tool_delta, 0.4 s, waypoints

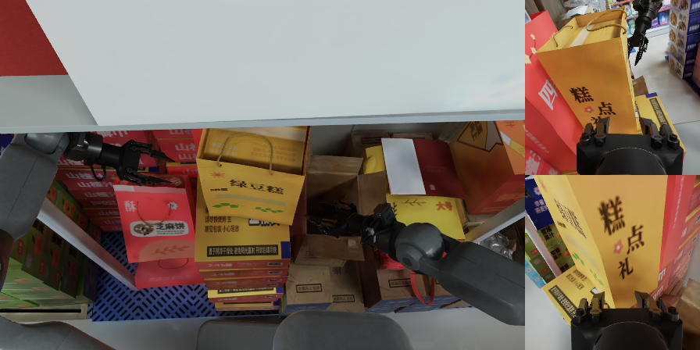R 154 1084 421, -65 59 48, 67 14 73, 52. L -205 971 475, 82 58 2, -10 18 -98, 52. Camera 1077, 2 90 43, 100 -2 0

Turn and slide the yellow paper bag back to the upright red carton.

R504490526484491498500 L499500500501500500499
